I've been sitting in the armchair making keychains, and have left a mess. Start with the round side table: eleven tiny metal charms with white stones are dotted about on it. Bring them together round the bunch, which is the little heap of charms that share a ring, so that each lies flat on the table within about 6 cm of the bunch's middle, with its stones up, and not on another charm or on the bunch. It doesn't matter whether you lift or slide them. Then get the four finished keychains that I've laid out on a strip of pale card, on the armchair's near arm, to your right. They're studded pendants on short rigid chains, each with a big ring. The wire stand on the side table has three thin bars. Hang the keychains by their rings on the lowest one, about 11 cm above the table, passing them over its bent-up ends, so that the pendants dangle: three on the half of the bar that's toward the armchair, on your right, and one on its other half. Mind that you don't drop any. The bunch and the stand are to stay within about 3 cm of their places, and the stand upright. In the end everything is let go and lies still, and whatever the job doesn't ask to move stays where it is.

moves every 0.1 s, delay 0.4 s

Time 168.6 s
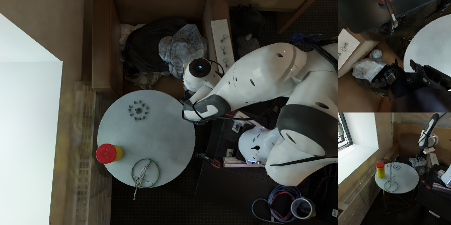C581 R526746310501600498442499418049e568585271

R513512546501476500500
R511513542501478500500
R512515544500478500500
R513516545500476499500
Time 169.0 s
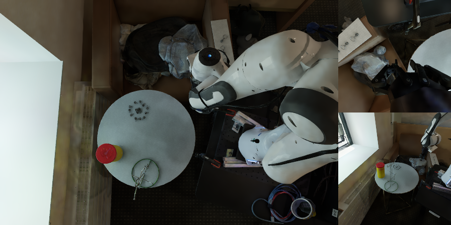C581 R532745320500600499458499409049e571585275

R510516542499478499500
R512516545499477499500
R513517547499476500500
R512516543500478500500
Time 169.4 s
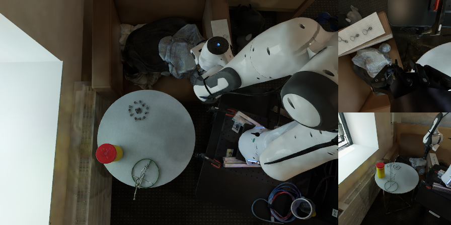C581 R539746330500600500477500403049e573586279

R514517545500478500500
R515518546499476500500
R512517543499478500500
R513517546499477500500
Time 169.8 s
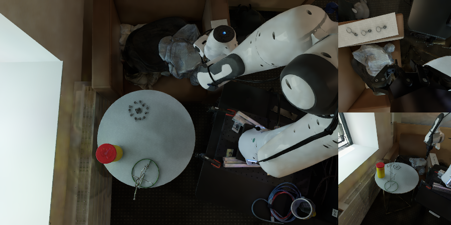C581 R545747341500600500496500400049e576588285

R515518548500476500500
R512518544500478500500
R514519546499478500500
R515519547499477500500
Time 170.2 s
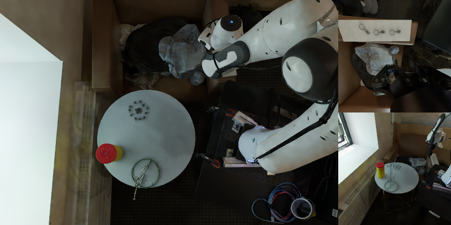C581 R551748351500600500515500401049e579590291

R513518544499478500500
R515519547500478500500
R516519548500476500500
R514519544499478501500
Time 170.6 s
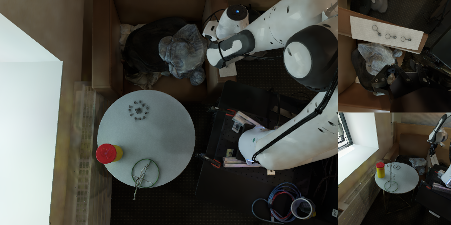C581 R557749361501600500534500406049e582593296

R515521546499478501500
R517522549499477501500
R515522545500479501500
R513531543500478501500
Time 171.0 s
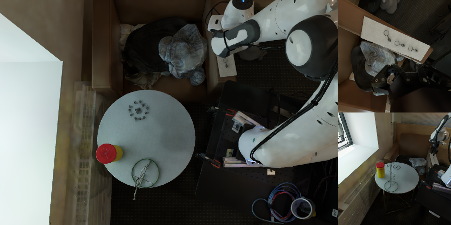C581 R564750372501600500552500414049e586597302

R510538538500478501500
R507542533500479501500
R503537526500484501500
R500536520500486501500
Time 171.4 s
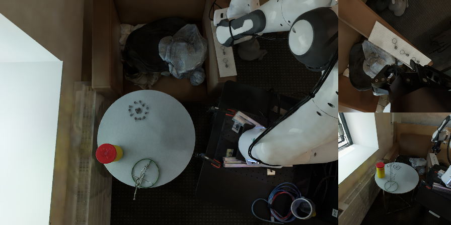C581 R570752382501600500567499426049e590602308

R497533516500488501500
R496531513500488501500
R496526512501491501500
R496524512501493502500
